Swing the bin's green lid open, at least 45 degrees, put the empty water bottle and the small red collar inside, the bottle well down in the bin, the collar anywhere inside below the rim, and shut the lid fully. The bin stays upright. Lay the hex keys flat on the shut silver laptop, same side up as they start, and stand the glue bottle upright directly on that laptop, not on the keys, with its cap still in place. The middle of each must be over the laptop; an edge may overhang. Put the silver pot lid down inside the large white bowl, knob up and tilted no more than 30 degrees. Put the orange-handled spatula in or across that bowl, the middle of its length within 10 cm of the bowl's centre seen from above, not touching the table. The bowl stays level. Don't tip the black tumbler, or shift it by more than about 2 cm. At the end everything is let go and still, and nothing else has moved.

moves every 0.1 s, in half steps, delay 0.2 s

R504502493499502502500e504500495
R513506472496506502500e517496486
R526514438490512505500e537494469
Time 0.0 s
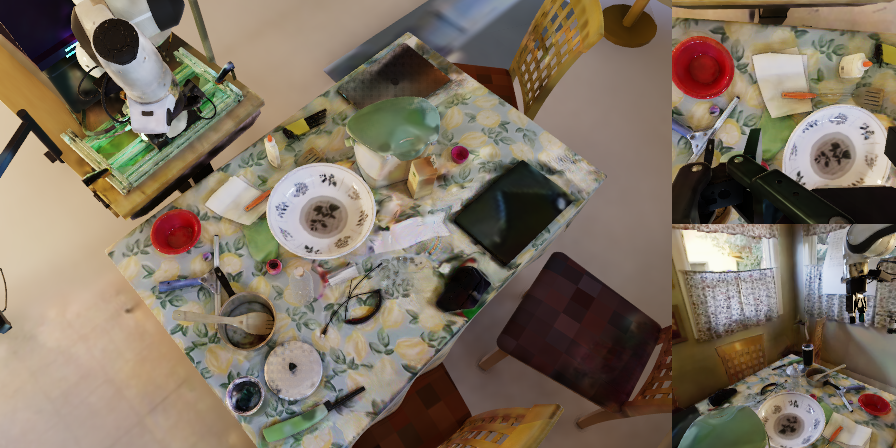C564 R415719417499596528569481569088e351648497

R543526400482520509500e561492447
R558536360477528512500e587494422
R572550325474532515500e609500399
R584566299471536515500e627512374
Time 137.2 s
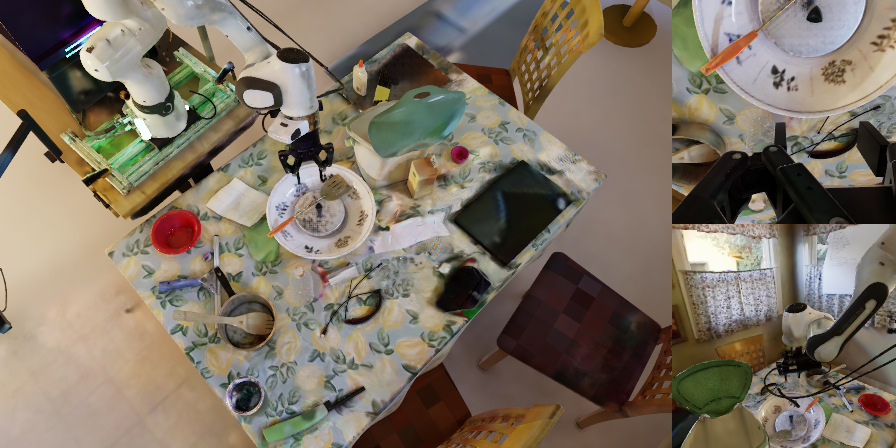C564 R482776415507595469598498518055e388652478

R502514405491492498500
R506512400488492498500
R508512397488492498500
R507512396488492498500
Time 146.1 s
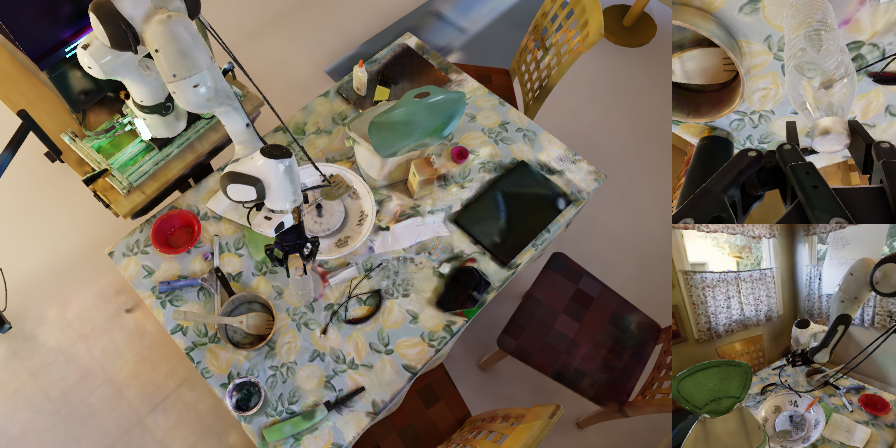C564 R475796358508588453598500519040e405671452

R500500500500500500471
R500500500500500500472
R500500500500500500472
R500500500500500500472
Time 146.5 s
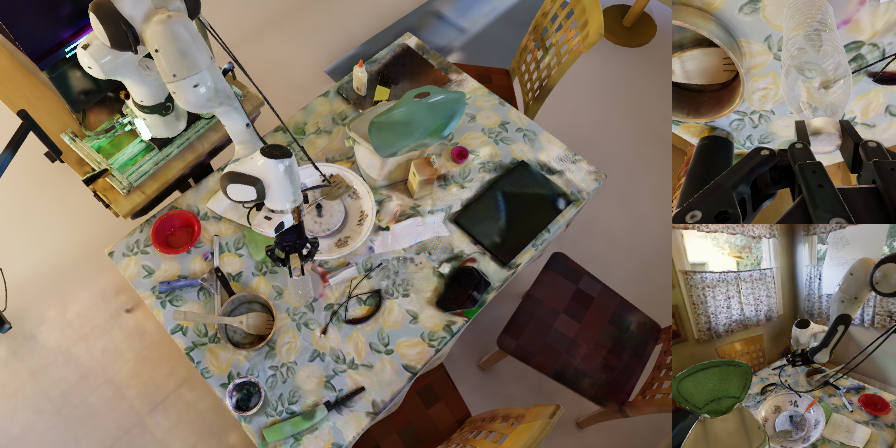C564 R475796358508588453598500519027e405671452

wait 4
R500478500
R500456500
R500418500
R497390503
R495368506
R492358506
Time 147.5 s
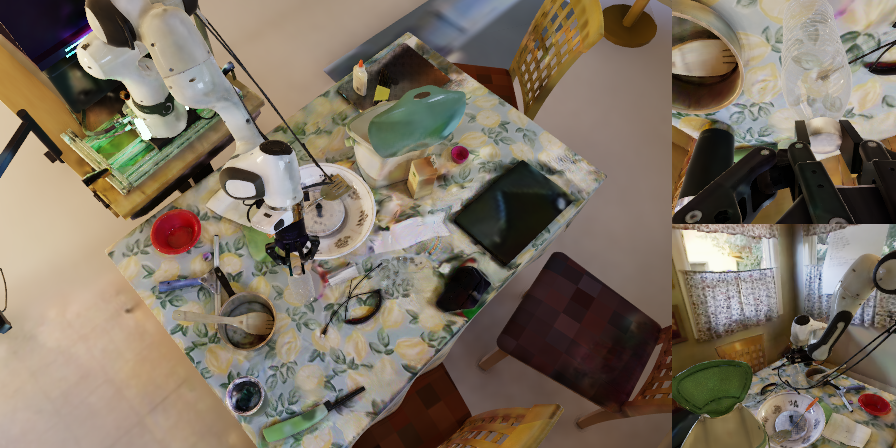C564 R476790358509588453598499517027e403668454

R489362507
R489370507
R489416507
R490456505
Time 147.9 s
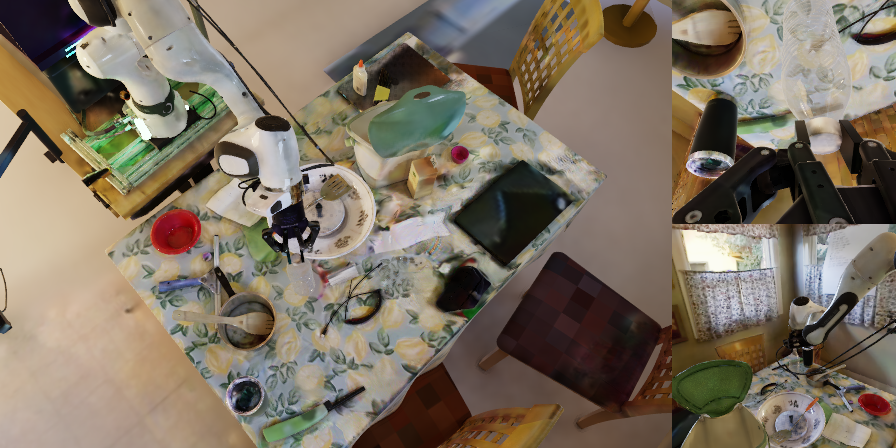C564 R476769358509587452599499517027e395661460

R493490502
R496506499
R497508497
R500504494
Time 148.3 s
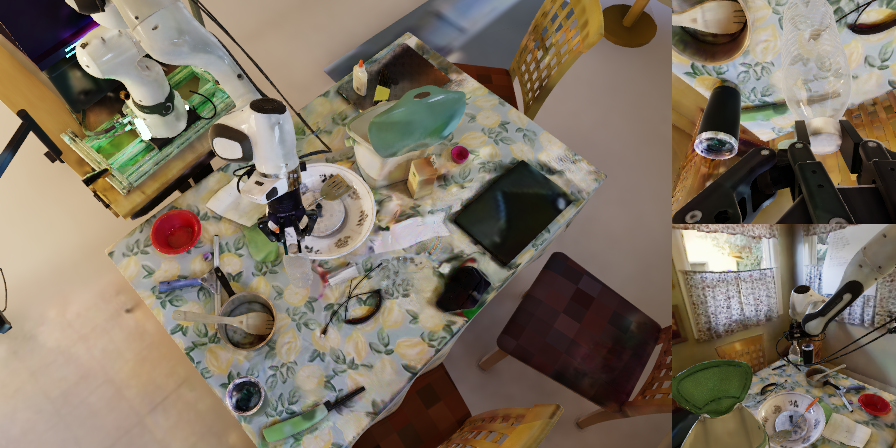C564 R475760359509587452598499517027e391657463

R501502493
R502502494
R504502495
R504502495
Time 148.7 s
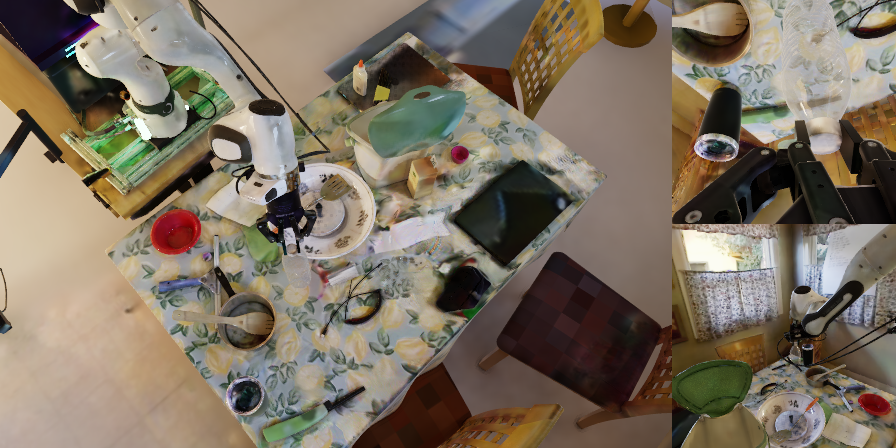C564 R475761359509588453598500518027e391657463

R504500495
R504500495
R504500495
R504500495
R504500495
R504500495
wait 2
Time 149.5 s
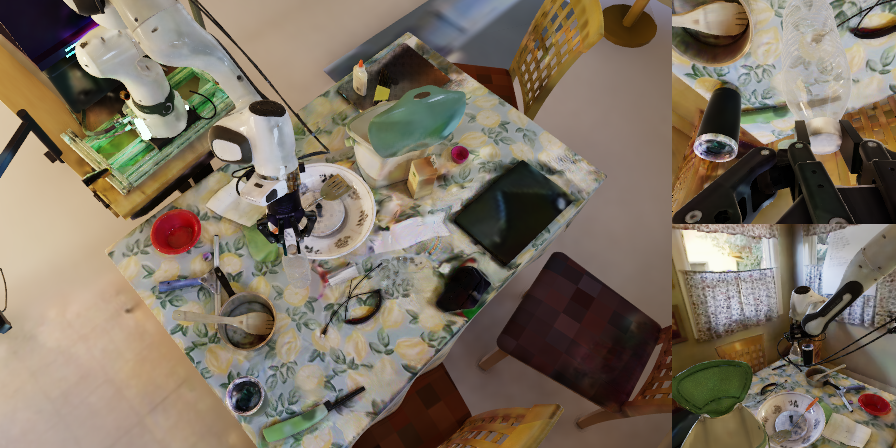C564 R475761359509588453598500519027e391658463

hold
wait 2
R508490525499496502490
R516480550499492502490
R522470573500488503490
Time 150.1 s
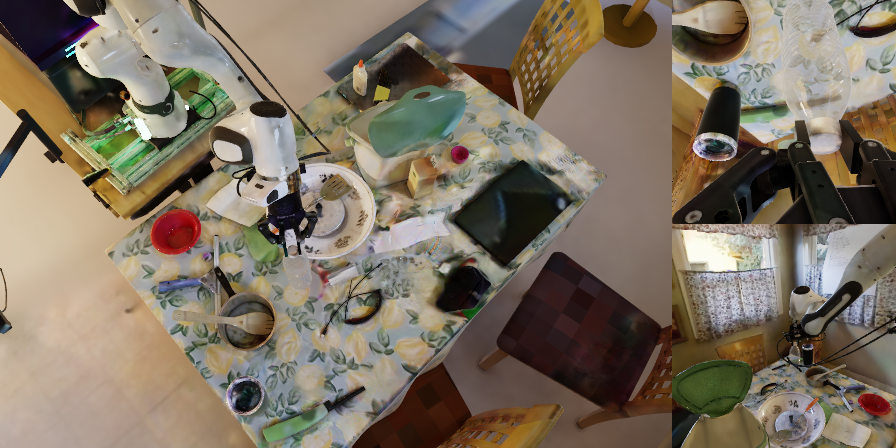C564 R475761358509588453598500519027e391658463

R520460588499488504490
R514456598499486504490
R507456603497486503490
R502458603499486502490
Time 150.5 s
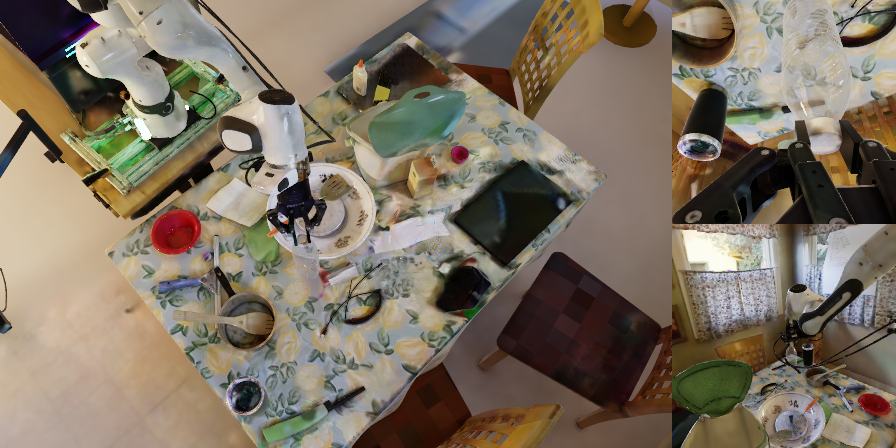C564 R481758366510588454597501524027e391657465

R500460602499486502490
R499462601499486504490
R499464601499486504490
R500466602500486503490
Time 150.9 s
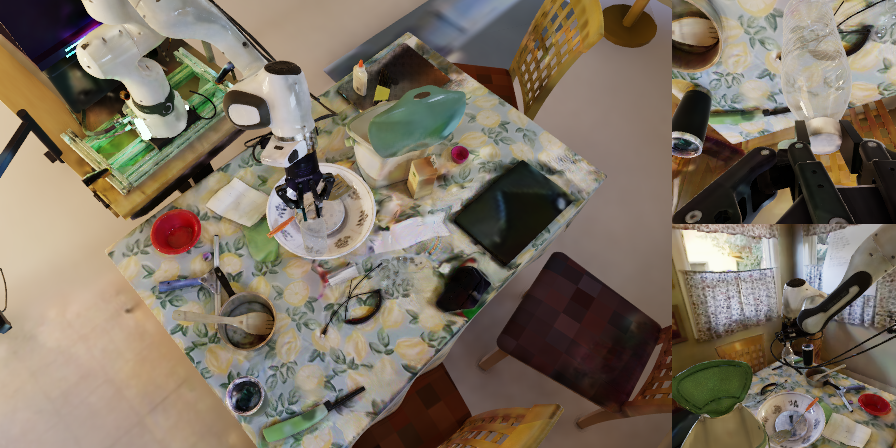C564 R486753377513588454596501530027e388654471

R499468604502488504490
R497468602503488503490
R497468602503488503490
R496470601503488503490
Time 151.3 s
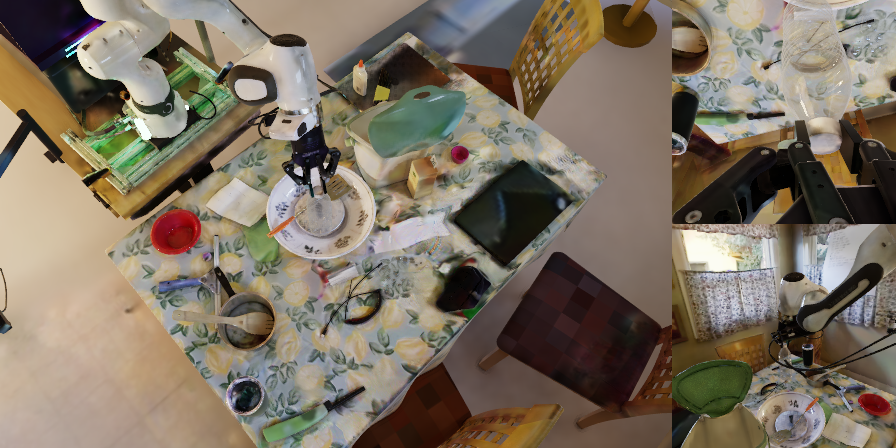C564 R490748391514588455593503536027e385651477

R494472600502488504490
R493474601503488505490
R493476601506488505490
R494478600507488504490
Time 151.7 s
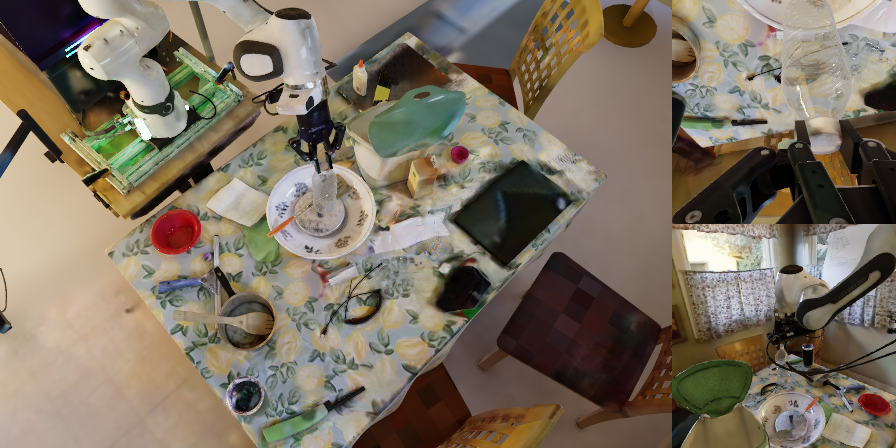C564 R493743406516589458590504542027e381649483

R497478597507488504490
R501480595507488504490
R505480593507488504490
R510478590509488502490
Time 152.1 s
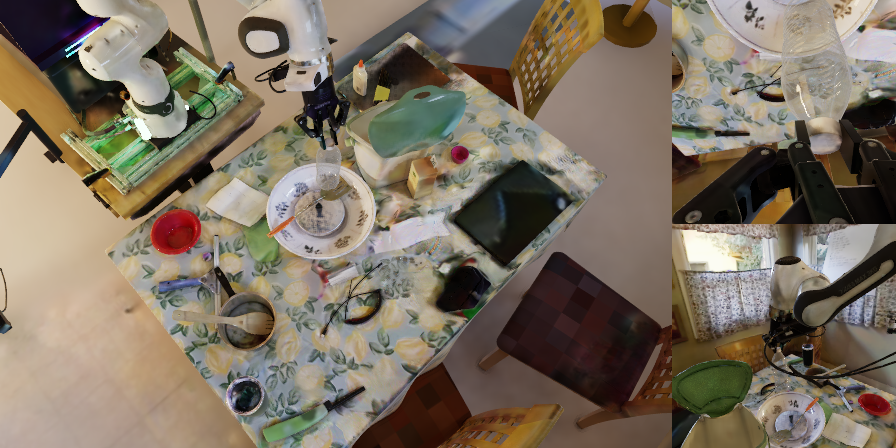C564 R496739419516591462588504547027e378648486

R517476585509488502490
R525474582507488501490
R529474580507486501490
R534476578510486501490
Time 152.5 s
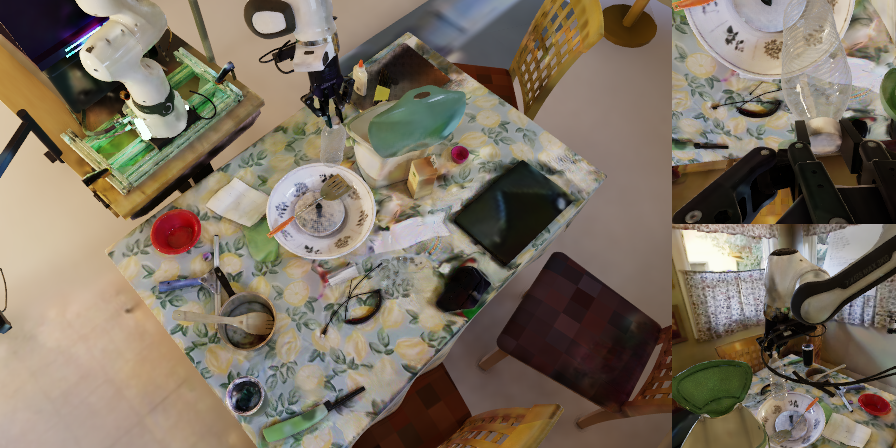C564 R500737435517593469584502554027e377648489

R538476576510486501490
R547480571508488499490
R554484569508488499490
R561490564506488500490
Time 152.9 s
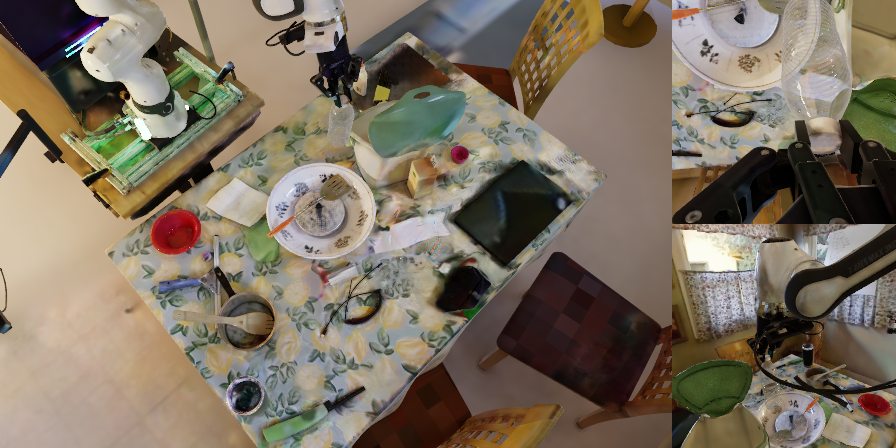C564 R505733448520595475580499560027e378648490

R566494561504488498490
R573498556501488498490
R577500555500488497490
R581504547495490496490
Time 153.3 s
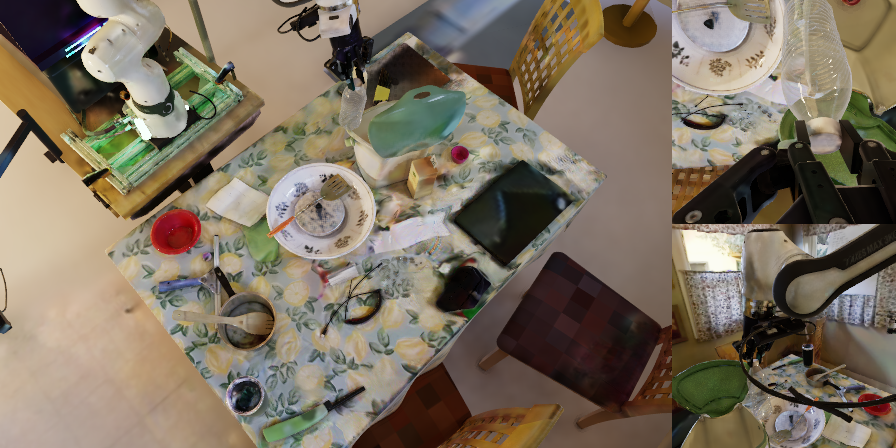C564 R514731459523595479575497566027e382649490

R586506541491492495490
R592512531488494492490
R597514527486496491490
R601520523483496489490
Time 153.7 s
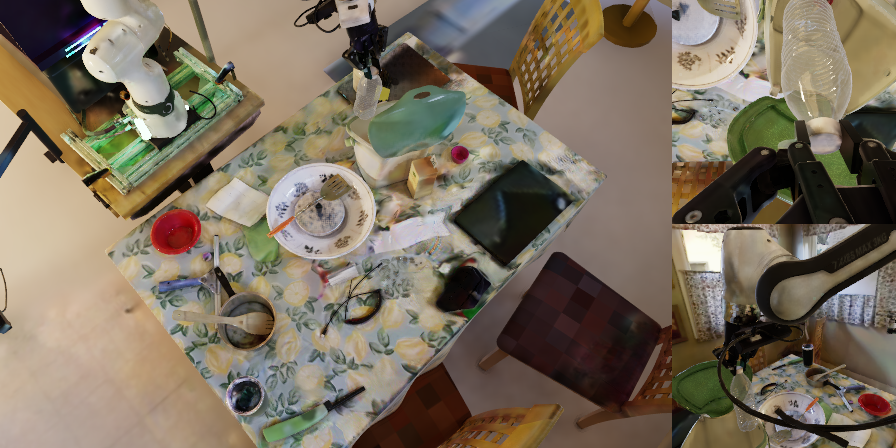C564 R524731468526595480570496571027e389651488

R604524522482496487490
R604532522485496487490
R603540521485496487490
R592552518488496487490
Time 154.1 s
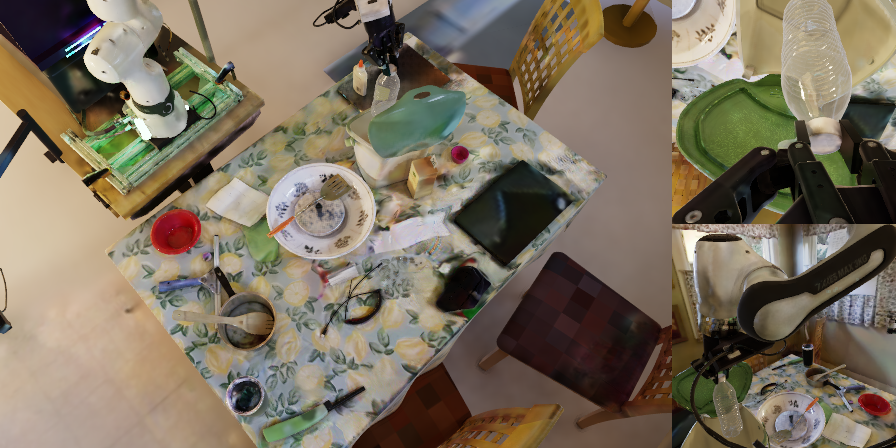C564 R534733472529593475567499574027e397654486

R583564513489498488490
R564576507491500489490
R548584502492500491490
R535586498495500490490
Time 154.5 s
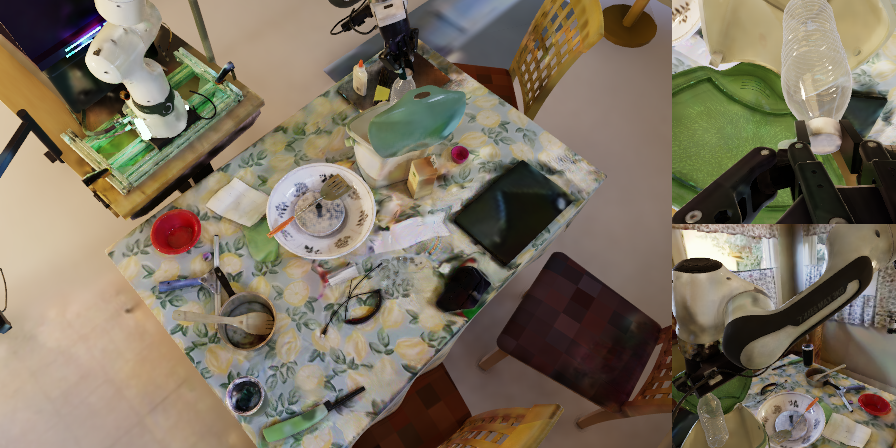C564 R547742475532590471564501576027e408660485

R528588498496502492490
R521588497496502492490
R517590499495502493490
R513590500495500493490
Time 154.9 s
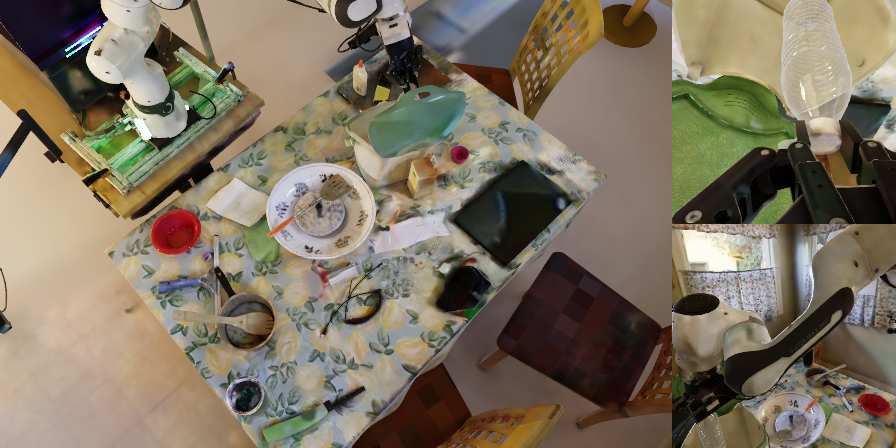C564 R551756475533589470564501576027e415666483

R509592502497500495490
R506592502498500493490
R504592501498500493490
R503564503496500492490
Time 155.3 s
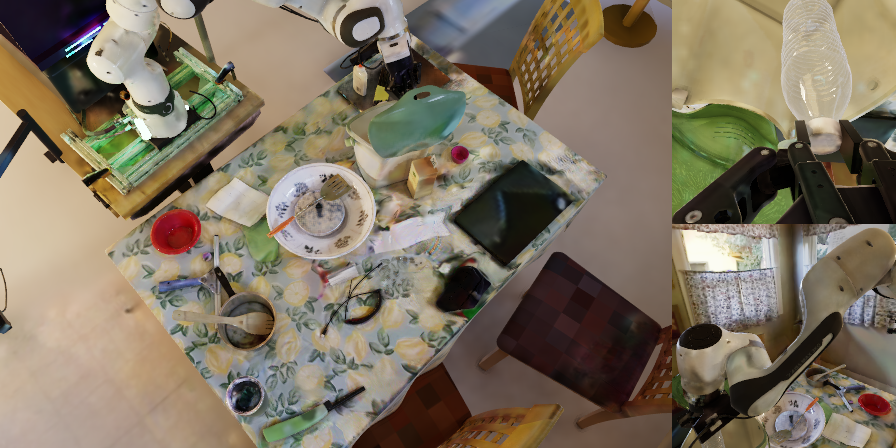C564 R552770474533589470565502576027e420671482

R502560504498500493490
R502552507498500493490
R502550507498498493490
R502536507495498493490
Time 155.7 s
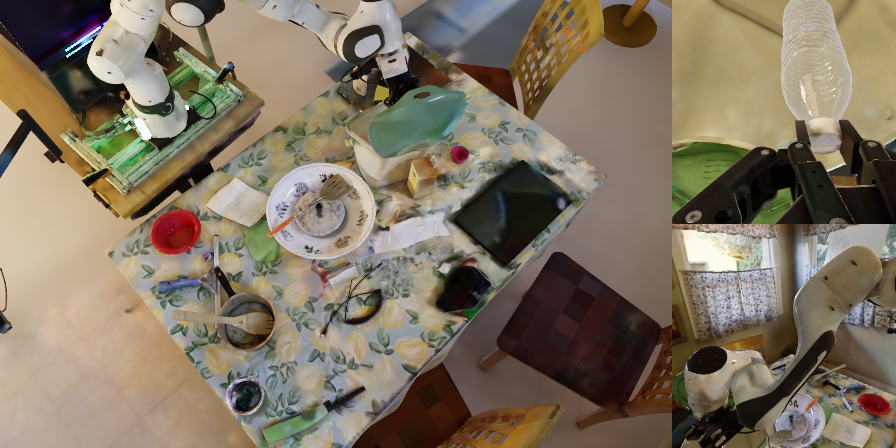C564 R552782474533589470565502576027e424675482

R502534507497498495490
R502528507498500493490
R503526505498500493490
R505524504496500492490
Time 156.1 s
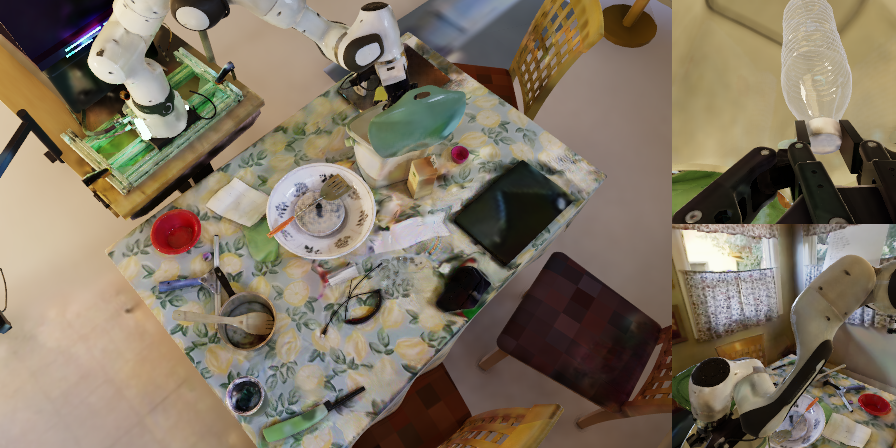C564 R552788474533589470565502576027e426677482

R505522504496498492490
R505522507498498493490
R505520507498498493490
R505520507498498493490
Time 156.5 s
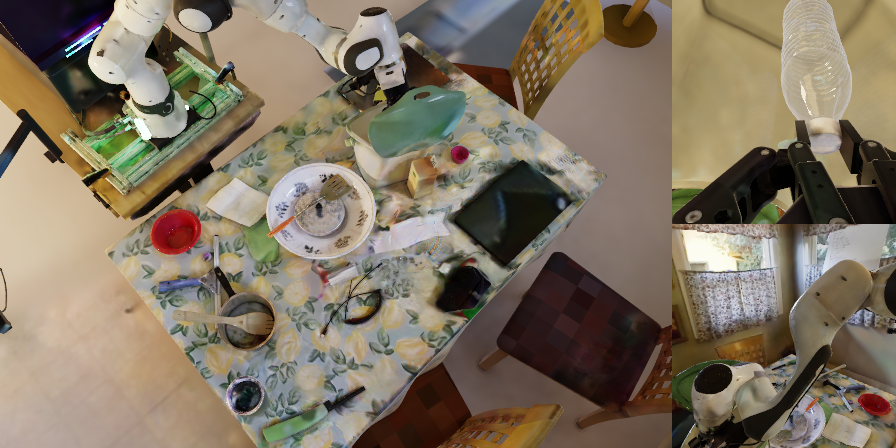C564 R552792474533589469565502576027e428679482

R505512507497500495490
R506508508497500495490
R506502508498498493490
R508502506498498493490
